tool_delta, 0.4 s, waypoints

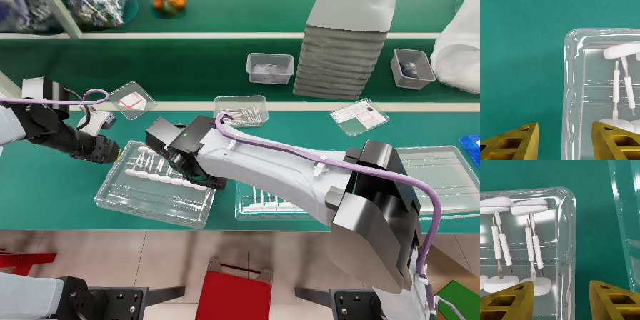R -77 497 234, 0 95 30, 97 7 -23, 35. L -365 490 299, 4 95 31, 98 2 -20, 33. Camera 560, 0 87 49, 100 0 0

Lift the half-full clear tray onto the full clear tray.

R500497502498501500499 L498505505497500501499
